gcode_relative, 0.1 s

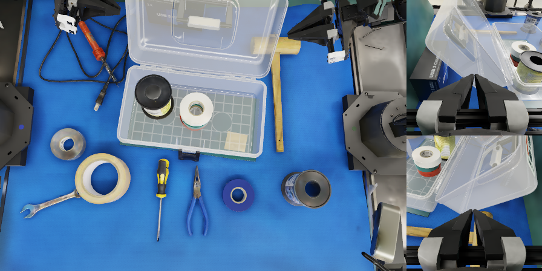R 193 -216 132, -6 91 -42, 99 12 11, 0. L 237 167 135, -18 -96 -21, -98 17 8, 0. Camera -136 3 669, 19 -5 -98, 1 -100 5

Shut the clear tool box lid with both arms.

T1 G91 G1 X-0.2 Y-0.3 Z-0.1
